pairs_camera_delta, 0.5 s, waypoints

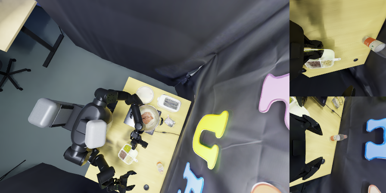R -74 749 1109, 79 22 57, -14 97 -18, 92. L -107 539 1263, -10 76 64, -51 52 -69, 3. Camera 1446, 0 -15 -99

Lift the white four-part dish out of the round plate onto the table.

L: position x=-2 y=+17 z=+50 rotation rx=-0.5 ry=-0.6 rz=+0.0 grip=-3
